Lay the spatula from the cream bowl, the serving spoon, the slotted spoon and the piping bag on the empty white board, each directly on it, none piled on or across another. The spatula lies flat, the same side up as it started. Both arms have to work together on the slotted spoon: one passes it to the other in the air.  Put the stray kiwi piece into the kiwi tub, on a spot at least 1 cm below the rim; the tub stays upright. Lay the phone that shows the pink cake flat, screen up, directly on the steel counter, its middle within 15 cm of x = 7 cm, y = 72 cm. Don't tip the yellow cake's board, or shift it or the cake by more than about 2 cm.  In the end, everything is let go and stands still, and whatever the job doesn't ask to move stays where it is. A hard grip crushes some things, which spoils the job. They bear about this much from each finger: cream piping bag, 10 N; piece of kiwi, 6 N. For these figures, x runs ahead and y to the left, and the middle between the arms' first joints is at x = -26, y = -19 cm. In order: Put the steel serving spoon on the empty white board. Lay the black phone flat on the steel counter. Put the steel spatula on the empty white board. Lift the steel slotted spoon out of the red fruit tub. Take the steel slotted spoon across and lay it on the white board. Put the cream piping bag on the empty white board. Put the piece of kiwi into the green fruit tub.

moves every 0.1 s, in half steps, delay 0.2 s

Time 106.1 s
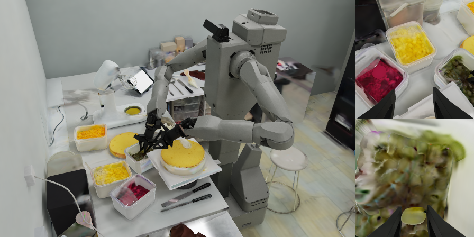C535 R445816616467587463426500567032e477751742 L468762566418557503503500600044e613719526

R505494498e484476498
R501478498
R504454501
R510440508
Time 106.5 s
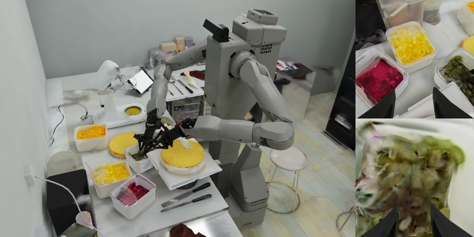C535 R445815615466586463426500567036e475749741 L468762566418557503503500600044e613719526

R510432512
R508430514e474452518
R507450511e472450513
R500462506
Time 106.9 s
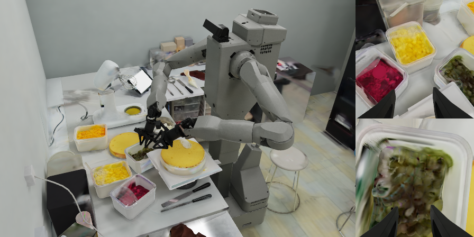C535 R447803616467586462426501567036e473745743 L468762566418557503503500600044e613719526

R497480503
R502502505e495488502
R507510505e496492500
R506506502
